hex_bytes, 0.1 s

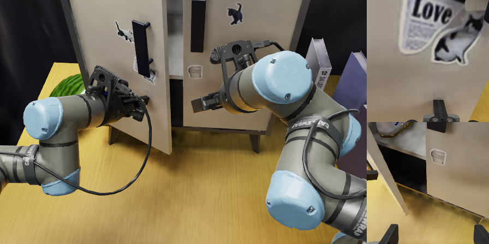R 79 602 582, -21 76 61, 94 0 33, 87. L -101 687 664, 56 50 66, 76 0 -65, 0. Camera 1039, 0 76 65, 100 0 0

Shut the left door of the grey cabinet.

80080080080080080000086A7D48C286A7FB7C4FFA
